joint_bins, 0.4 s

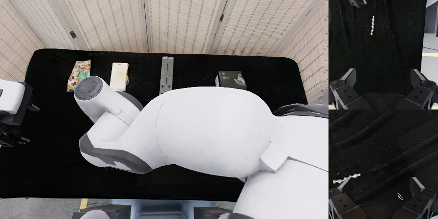R joints 28 17 23 -126 -10 141 38, 351 182 125, 0 0 -100, -42 -91 0, 85. L joints 9 -42 14 -153 9 112 61, 303 383 321, 1 -2 -100, -100 0 -1, 85. Camera 129 7 842, 40 0 -91, 2 -100 1

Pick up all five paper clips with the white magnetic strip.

139 157 127 154 112 128 123 255 128 128 128 128 128 128 128 255
